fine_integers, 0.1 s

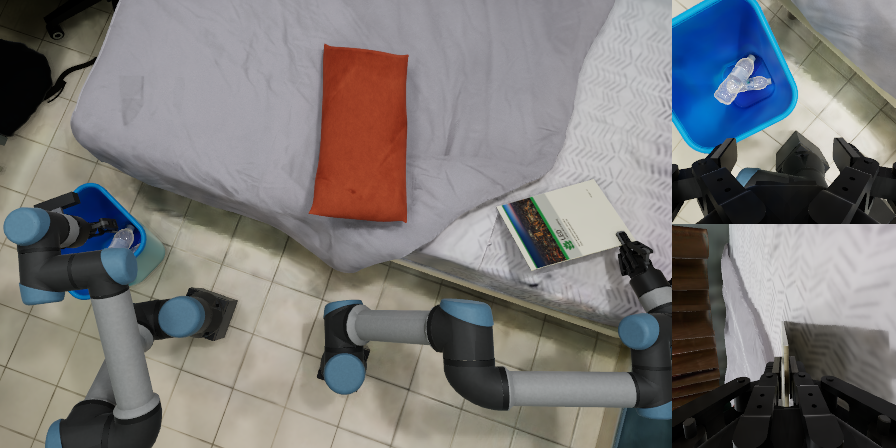R 575 -810 558, 78 47 -41, -35 -21 -91, 6. L 149 470 577, 6 2 -100, 63 -77 3, 85. Camera 194 -158 1804, 14 5 -99, 32 -95 0
57529,-81009,55827,-17813,10145,-6561,624,14864,46984,57681,29521,10531,963,8456

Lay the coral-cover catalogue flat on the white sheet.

56593,-81312,54140,-17904,10020,-6664,3489,14860,46987,57676,29520,10530,964,8500
